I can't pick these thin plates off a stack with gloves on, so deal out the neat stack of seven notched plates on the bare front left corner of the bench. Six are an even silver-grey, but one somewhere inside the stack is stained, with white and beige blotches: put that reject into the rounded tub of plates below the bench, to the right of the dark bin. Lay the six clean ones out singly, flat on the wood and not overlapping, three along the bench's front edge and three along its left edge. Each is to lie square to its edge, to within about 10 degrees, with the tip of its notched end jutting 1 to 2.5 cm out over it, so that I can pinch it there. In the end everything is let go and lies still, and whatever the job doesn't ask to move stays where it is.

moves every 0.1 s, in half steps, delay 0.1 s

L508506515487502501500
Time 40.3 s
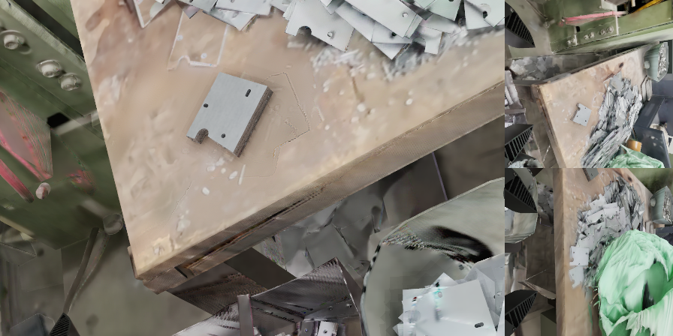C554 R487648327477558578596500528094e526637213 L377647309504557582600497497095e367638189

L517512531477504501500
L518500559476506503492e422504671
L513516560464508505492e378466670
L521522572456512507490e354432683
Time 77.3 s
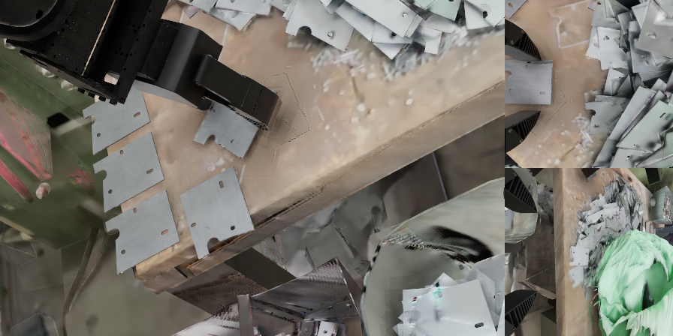C554 R487648327477558578596500528094e526637213 L407676361506599511588500452068e382580290

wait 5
L499500501
L499500501500502500478
L500500500500502500478
L500500500500500500483
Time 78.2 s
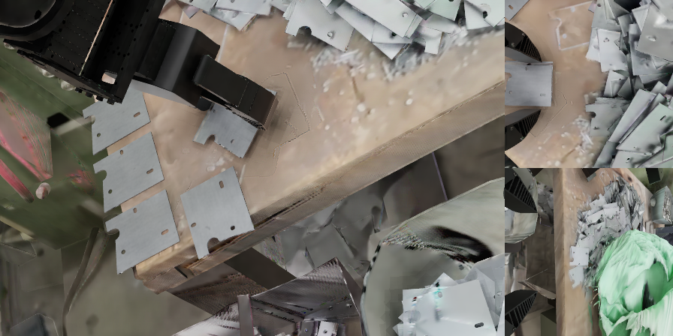C554 R487648327477558578596500528094e526637213 L407676361506599511588500452060e382580290

L501502499499500499490
L500500500500500500490
L500500500500500500490
L501490499
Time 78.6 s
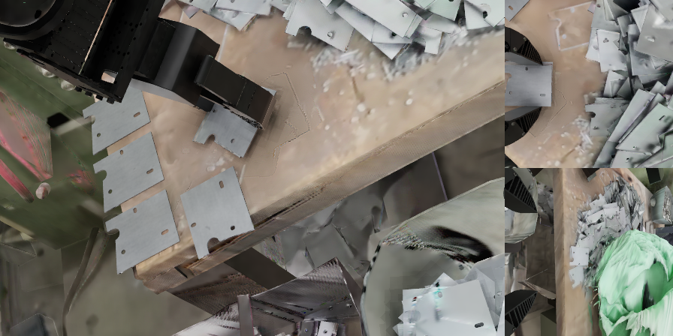C554 R487648327477558578596500528094e526637213 L407676361506599511588500452057e382580290

L500478500
L499480501
L500490503
hold
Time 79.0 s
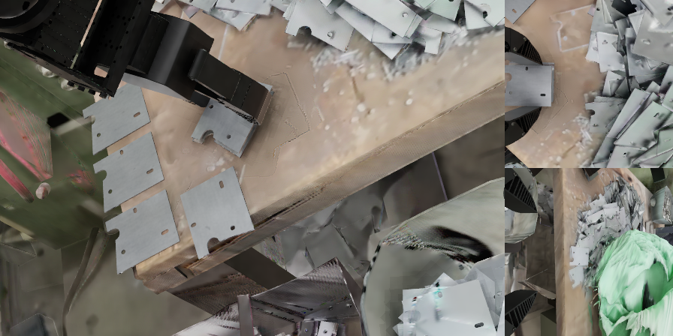C554 R487648327477558578596500528094e526637213 L407673361506599511588500452057e382579290

hold
L513496494500488500490
L528492486500474500490
L539496481499468499490
L539502481497464497490
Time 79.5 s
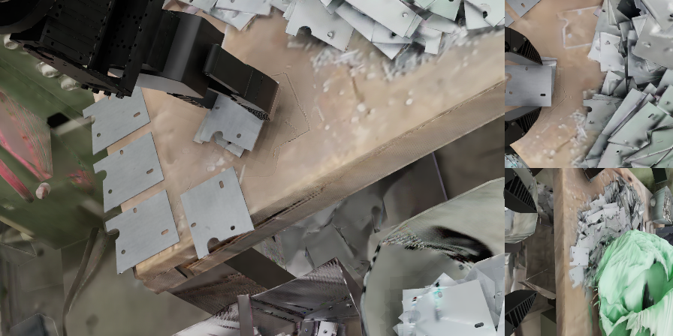C554 R487648327477558578596500528094e526637213 L410672360503599513593502463057e381581290

L542506481499464496490
L542506481499464496490
L544506477499466496490
L547504477500466497490
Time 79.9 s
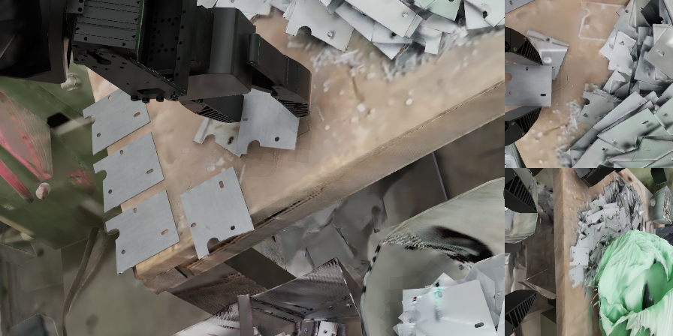C554 R487648327477558578596500528094e526637213 L418672357500599513599501489057e378589288

L544504477499466499490
L547504477499468496490
L528504486500480497490
L523506487499484499490e494498500
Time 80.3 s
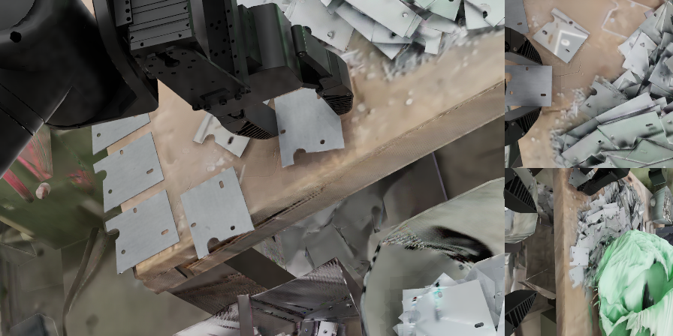C554 R487648327477558578596500528094e526637213 L425672353498599513599500512057e375597285

L522504491500480500490e496492501
L517502493503484503490
L513504491500488500490
L512510492499490499490
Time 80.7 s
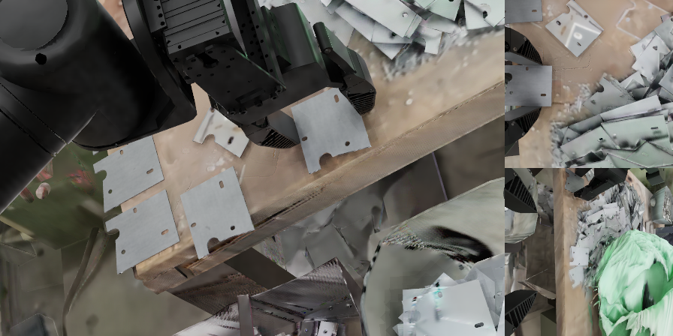C554 R487648327477558578596500528094e526637213 L429673351497599513597500525057e374598284

L509510495500492500490e501490504
L512510495500494500490e502486506
L504508499501494501490
L506508498501492501490
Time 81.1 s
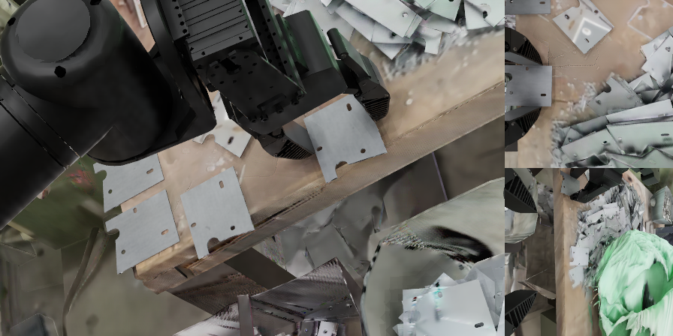C554 R487648327477558578596500528094e526637213 L431675350497599512595499531057e375597285

L507506496
L504504496e503492503
Le501490504
hold
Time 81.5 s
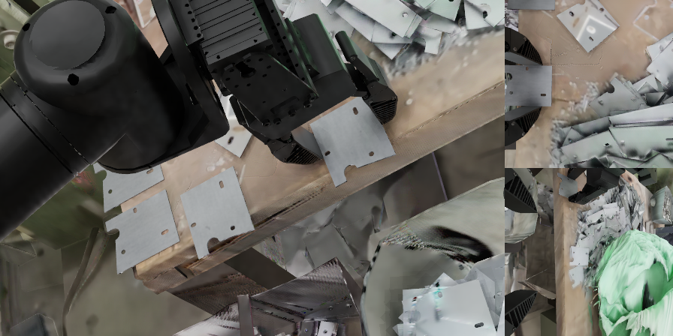C554 R487648327477558578596500528094e526637213 L432676350496599512594500533057e375597285

hold
hold
hold
L501500501500500500514
L500500500500500500512
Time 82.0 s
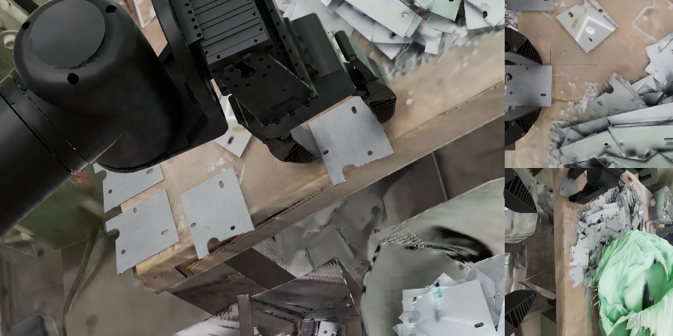C554 R487648327477558578596500528094e526637213 L432676350496599513594500533057e375597285

L500500500500500500510
hold
hold
hold
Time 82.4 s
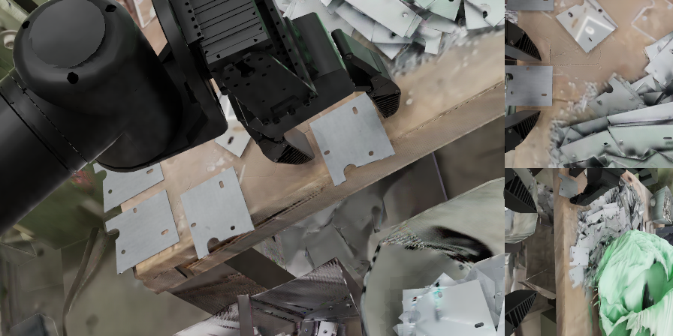C554 R487648327477558578596500528094e526637213 L432676350496599513594500533067e375596285

hold
L488494505500512500500
L475486511500522500500
L459486520500528500500
L456494520499534501500
L452500521500534503500
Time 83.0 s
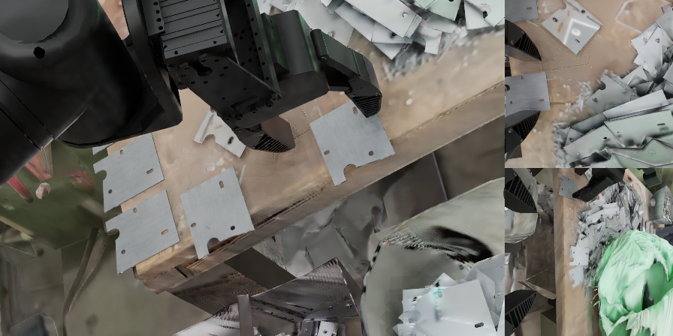C554 R487648327477558578596500528094e526637213 L428674352499599513599499516067e374593286

L455498521501534501500
L453498520500534503500
L453498520500534503500
L453498520500534503500
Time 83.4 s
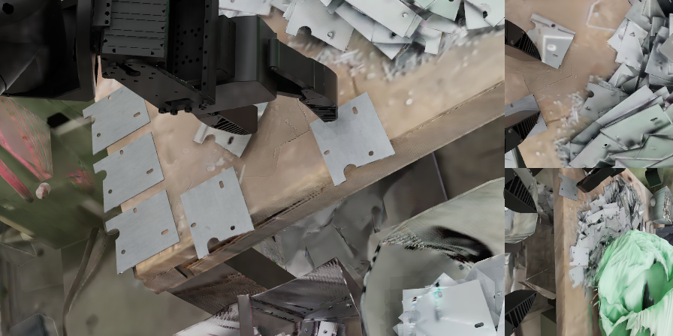C554 R487648327477558578596500528094e526637213 L420675355503599512599499489067e377587288

L453496520500532503500
L471496512500518503500
L474498510500516503500
L477502507500520503500
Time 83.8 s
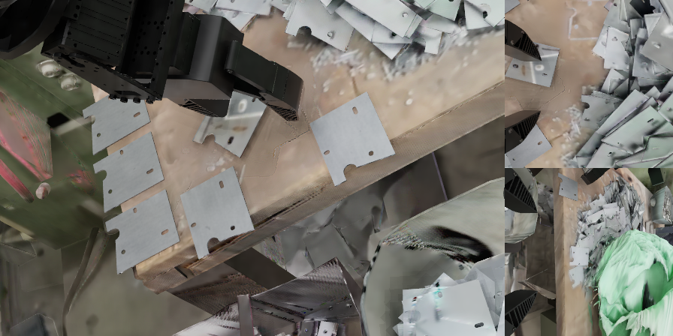C554 R487648327477558578596500528094e526637213 L413674359505599512596499471067e382581290

L474498510501518504500
L481500506501514501500
L486504505500512500500
L486506505499510501500
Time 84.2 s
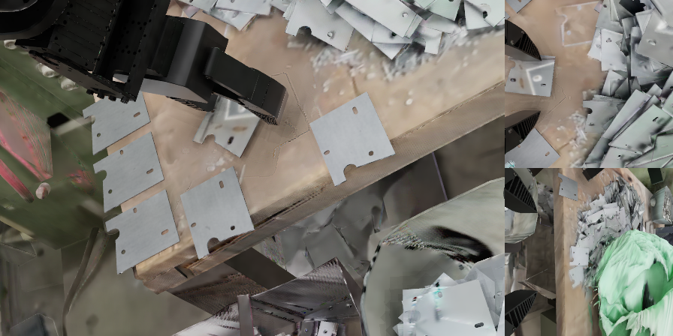C554 R487648327477558578596500528094e526637213 L409675360506599512591499459067e383579290

L486506505500510503500
L487506506501510501500
L487506506500508500500
L491504502
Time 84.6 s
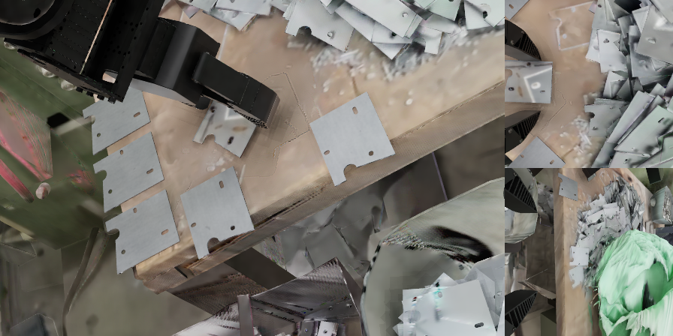C554 R487648327477558578596500528094e526637213 L407676361506599511588499453067e383579290

hold
hold
hold
L500500500501500501479
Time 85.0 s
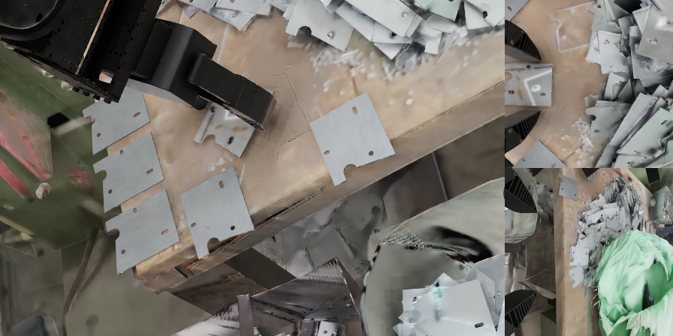C554 R487648327477558578596500528094e526637213 L406676361506599511588499452067e384579290

L500500500501500501479
L503498500500500500483
L504500499499500499490
L501502499500500500490
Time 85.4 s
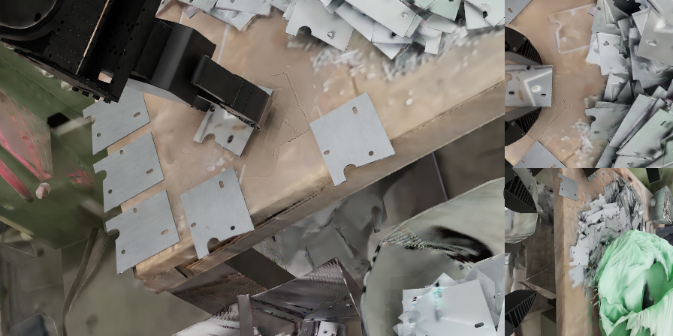C554 R487648327477558578596500528094e526637213 L406676362506599511588500452057e383579290

L496502498501500501490
L501490499
L503478500
L501480501
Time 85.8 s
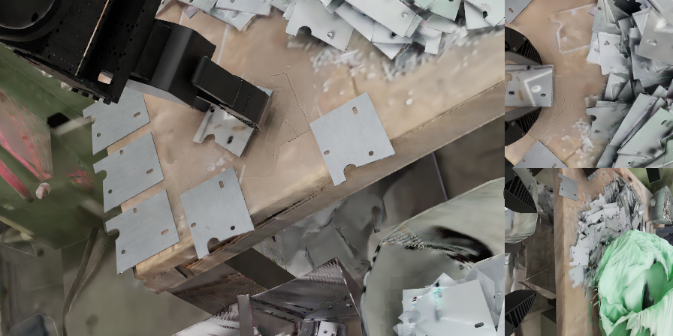C554 R487648327477558578596500528094e526637213 L406675361506599511588500452057e383578290

L499490501
hold
hold
hold
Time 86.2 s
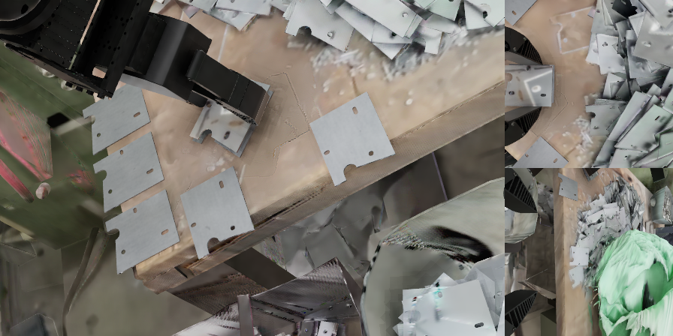C554 R487648327477558578596500528094e526637213 L406673361506599511588500452057e381577290

hold
L511492488
L524484476
L542486460
L553492451
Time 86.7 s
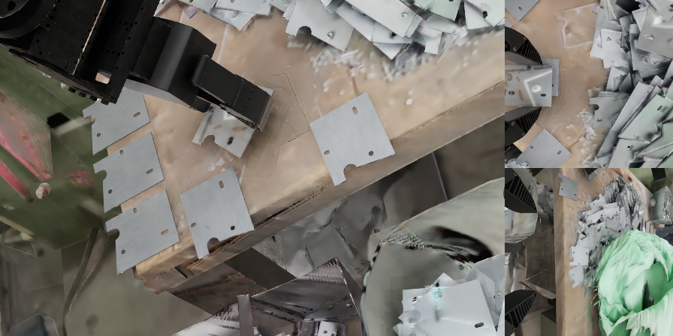C554 R487648327477558578596500528094e526637213 L409672358505599512588501453057e378576290

L547500453
L548504452
L550502451
L556504445
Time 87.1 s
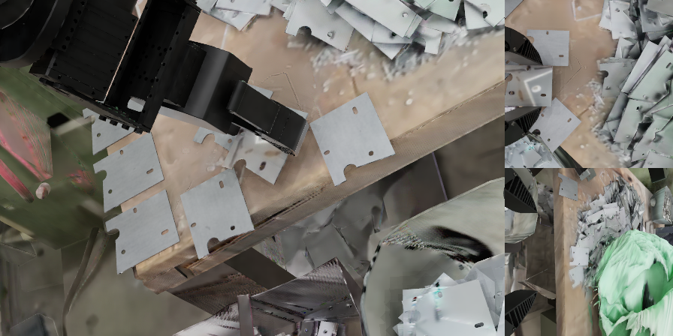C554 R487648327477558578596500528094e526637213 L418670349505599512588501453057e372578289

L539504463
L538504461e493526495
L544502453e492530494
L559504440
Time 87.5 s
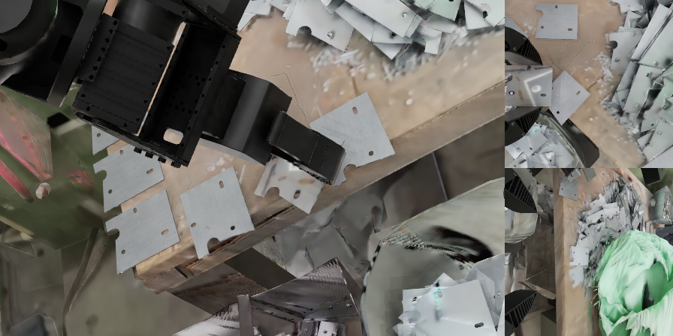C554 R487648327477558578596500528094e526637213 L426670341505599512588502452057e369581288

L539502460
L536502463
L544502456
L556504442
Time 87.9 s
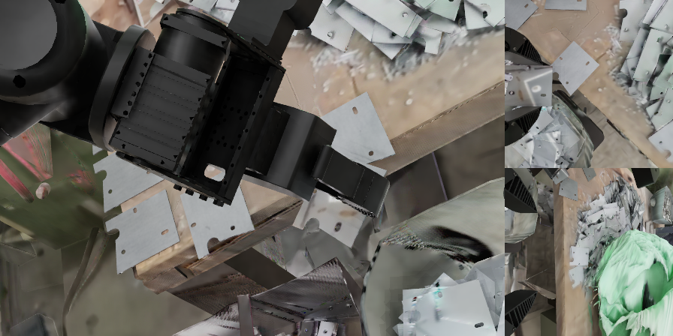C554 R487648327477558578596500528094e526637213 L435670332505599512588501453057e369584287

L539504457
L538510458e509530495
L542516454e513538494
L558518438
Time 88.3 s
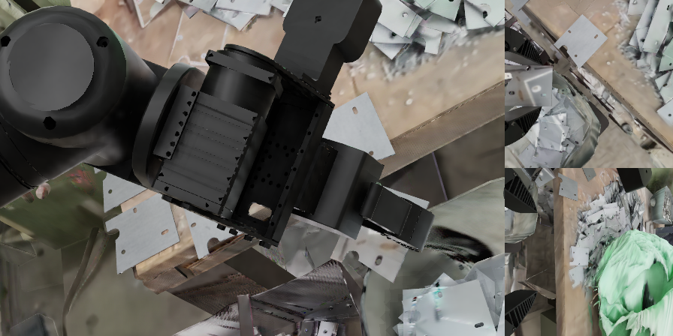C554 R487648327477558578596500528094e526637213 L443671324505599512588502452057e370588286

L538512458
L532528466
L532546466
L537556454
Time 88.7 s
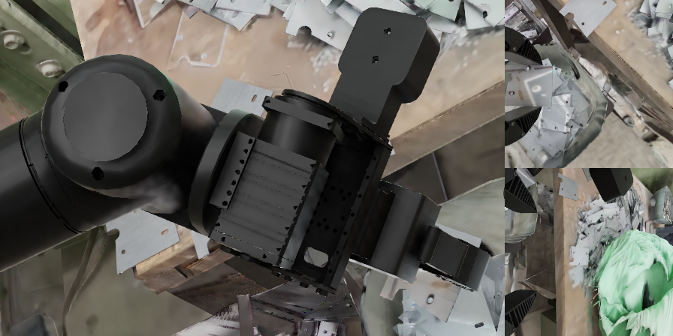C554 R487648327477558578596500528094e526637213 L451675316506599512588501452057e373593286

L523540466
L515538478
L511540488
L508542485
